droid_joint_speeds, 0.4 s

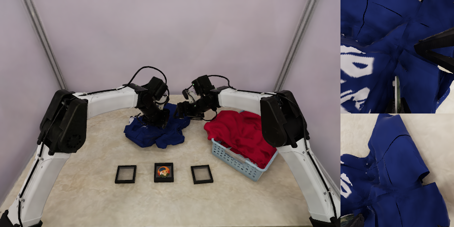R joints 29 143 119 -28 -17 20, 512 -40 57, 37 56 -74, 37 -82 -44, 72. L joints -37 136 115 -42 3 -19, 450 43 67, 35 -32 -88, -38 -91 18, 4. Camera -174 15 648, 77 0 -64, 0 -100 0

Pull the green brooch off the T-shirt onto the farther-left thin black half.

[0.00, 0.06, 0.01, 0.06, -0.01, 0.01, 0.21, 0.00, 0.01, 0.01, 0.00, 0.00, 0.00, 1.00]
